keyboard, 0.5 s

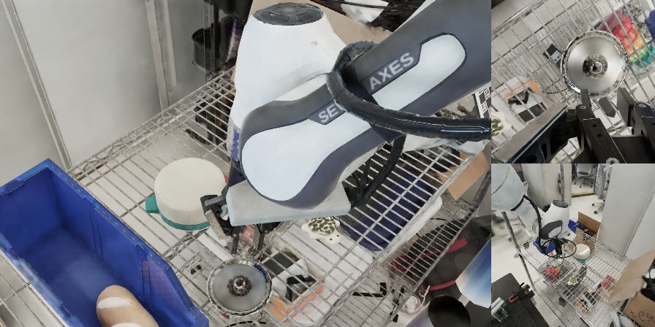R 0 607 417, -12 99 -11, -96 -14 -24, 33. Camera 718, 0 73 68, 100 0 0

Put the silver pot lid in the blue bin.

> a1 f20 s13 i4 q19 l4
